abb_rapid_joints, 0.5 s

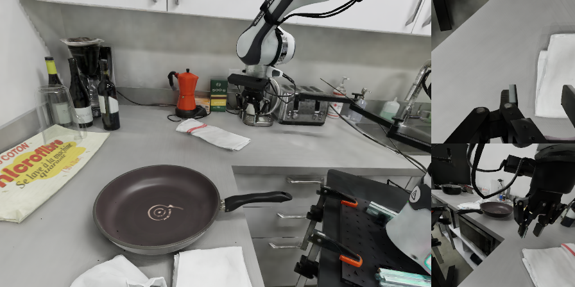R joints -16 27 -18 -116 13 141 57, 503 -326 147, -1 1 -100, 99 -15 -1, 47. Camera 279 519 470, 35 -82 -45, -90 -43 8
MoveAbsJ [-15.9,26.7,-17.5,-115.9,12.7,140.6,57.1], vmax, fine, tool0;
g_MoveTo 46.6;

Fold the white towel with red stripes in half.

MoveAbsJ [-15.9,29.6,-17.8,-113.1,13.8,141.1,60.5], vmax, fine, tool0;
